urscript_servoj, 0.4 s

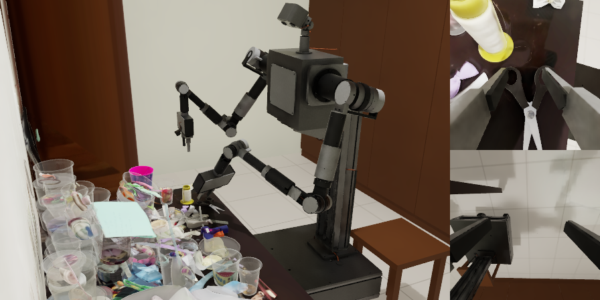R joints 119 -73 -83 -104 15 136 -3, 390 -428 91, -2 0 -100, -2 -100 0, 82. L joints -106 -83 146 -108 -25 76 10, 445 34 37, 17 -55 -82, -95 -30 0, 39. Camera 956 1674 864, -32 -88 -34, -94 34 0
servoj([2.0803, -1.2819, -1.4482, -1.8213, 0.2697, 2.3705, -0.0461]) # right
rq_move(1) # right
servoj([-1.8522, -1.4402, 2.5545, -1.8839, -0.4347, 1.3194, 0.1799]) # left
rq_move(134) # left

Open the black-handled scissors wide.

servoj([2.0760, -1.2793, -1.4453, -1.8223, 0.2717, 2.3707, -0.0479]) # right
servoj([-1.8274, -1.4628, 2.5340, -1.8817, -0.4157, 1.3283, 0.2038]) # left
rq_move(137) # left
